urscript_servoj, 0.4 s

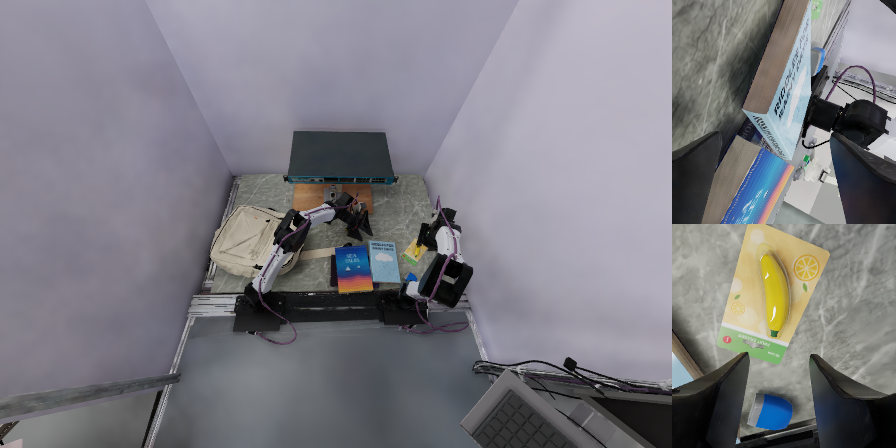R joints -27 76 50 -44 -1 -6, 228 -422 92, 33 -13 -94, -35 -94 1, 44. L joints -42 142 109 -22 56 -42, 297 -161 69, -31 -83 -46, -12 -45 89, 80. Camera -180 12 975, 51 -3 -86, -2 -100 3
servoj([-0.4781, 1.3273, 0.8737, -0.7606, -0.0235, -0.1111]) # right
rq_move(126) # right
servoj([-0.7250, 2.4777, 1.9010, -0.3893, 0.9701, -0.7377]) # left
rq_move(23) # left

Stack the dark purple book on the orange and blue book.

servoj([-0.4783, 1.3464, 0.8686, -0.7449, -0.0417, -0.1106]) # right
rq_move(123) # right
servoj([-0.7448, 2.5721, 2.0662, -0.5322, 1.0448, -0.6247]) # left
